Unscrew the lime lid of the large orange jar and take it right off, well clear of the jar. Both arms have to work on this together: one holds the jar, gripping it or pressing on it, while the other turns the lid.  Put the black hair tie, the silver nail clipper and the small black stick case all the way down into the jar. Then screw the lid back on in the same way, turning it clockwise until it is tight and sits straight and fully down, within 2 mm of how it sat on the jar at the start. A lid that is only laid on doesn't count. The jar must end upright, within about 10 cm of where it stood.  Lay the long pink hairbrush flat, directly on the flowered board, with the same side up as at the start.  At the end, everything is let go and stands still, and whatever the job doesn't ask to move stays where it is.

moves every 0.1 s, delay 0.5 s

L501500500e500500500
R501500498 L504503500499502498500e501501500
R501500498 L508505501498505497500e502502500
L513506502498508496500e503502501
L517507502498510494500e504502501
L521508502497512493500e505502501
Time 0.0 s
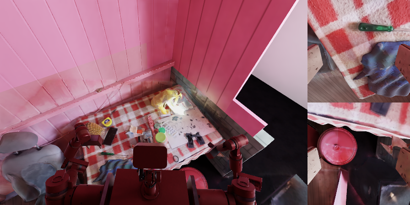C552 R603769351498597525580487558074e632757303 L396766357500600501600500500074e366748322

L525509503497514491500e506502502
L528509503497516490500e507503501
L531509503497517489500e508503502
L534510502498518487500e509504501
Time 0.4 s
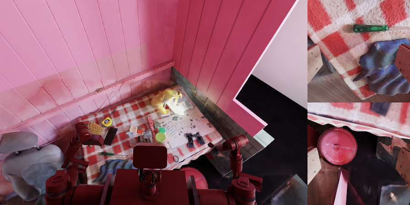C552 R603769351498597525580487558074e632757303 L401768358506600500599494489074e367749322

L536509502498518486500e509504501
L538508502499518485500e510503502
L540507502500519483500e510504501
L541506502501519482500e511504501
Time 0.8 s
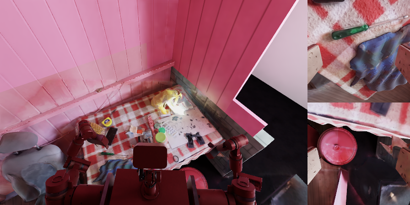C552 R603769351498597525580487558074e632757303 L412771359518598492592480465074e370749323

L542505503502518482500e511504502
L543504503503517481500e511503502
L543502503504516480500e512504501
L543500504504514479500e512504501
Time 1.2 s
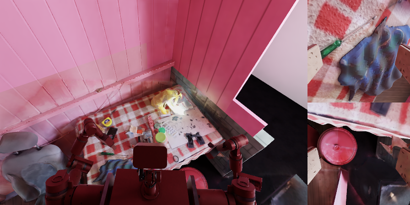C552 R603769351498597525580487558074e632757303 L428774361536592484571462441074e374751324

L542499505505513479500e512503501
L540499507507511480500e512503501
L539498508508509480500e512504500
L538498509508507480500e512504500
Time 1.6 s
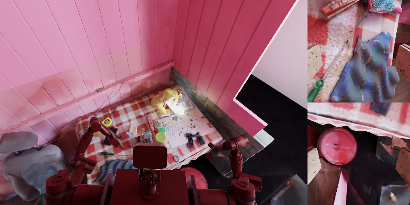C552 R603769351498597525580487558074e632757303 L446775362555580476538450422074e379752324

L535498510509506481500e512503500
L533498511509504482500e512503500
L531498512509502484500e512503500
L528499513509501485500e511502500
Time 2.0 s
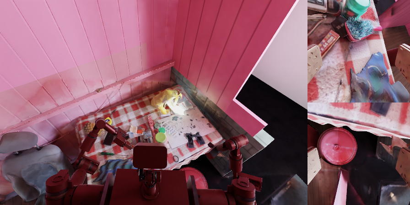C552 R603769351498597525580487558074e632757303 L464774365572563472507452412074e384753325

L525500514509500486500e510502500
L522501514509498487500e510502499
L520502514508498489500e509502499
L517503513507498491500e509501500
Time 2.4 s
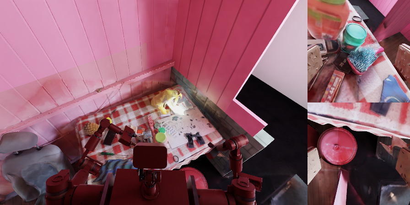C552 R603769351498597525580487558074e632757303 L478773369585546474489467406074e389754325

L516503513507497492500e508502499
L513503512507496493500e507502498
L510504510506496495500e505502498
L508504508504497496500e505501499
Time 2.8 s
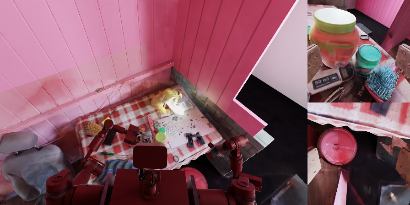C552 R603769351498597525580487558074e632757303 L488773375592532479484484403074e393755325

L507504507503498497500e505501500
L505503505502498498500e504501500
L503502502e502501499
L501502500e501500499
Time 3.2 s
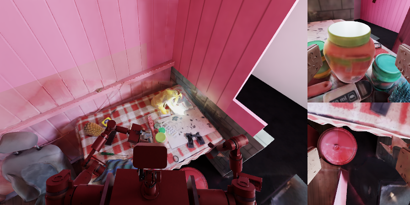C552 R603769351498597525580487558074e632757303 L494773380596524487487497401074e396755325

L500502500
L499502500
hold
hold
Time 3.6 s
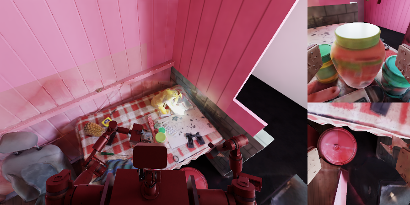C552 R603769351498597525580487558074e632757303 L496774382597522490489502401074e397755325

hold
hold
R494501503500500501500e496501502
R478503511500501504500e484503509
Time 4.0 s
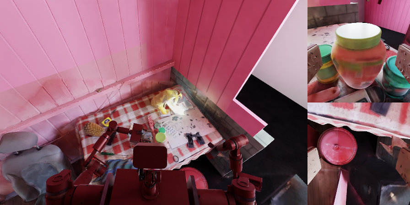C552 R603769351498597525580487558074e630758304 L496774382597522490489501401074e397756325

R455505520499502507500e468505518
R435505527499502509500e453505525
R419502529499501509500e442503528
R407499526500500508500e435498528
R402495521501500506500e432493525
R403491514501499504500e432488521
R410488508502498502500e437485515
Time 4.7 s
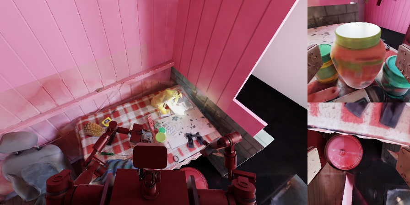C552 R587772359490597524582494556074e619758310 L496775382597522490489501401074e397756325

R423488502503499501500e447485509
R442490499504499500500e460488504
R466493498503499500500e476492502
R487497499e491497501
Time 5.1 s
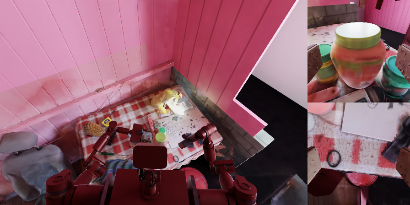C552 R547770369482595524583502555074e594757320 L496775382597522490489501401074e397756325

R498499500
hold
hold
hold
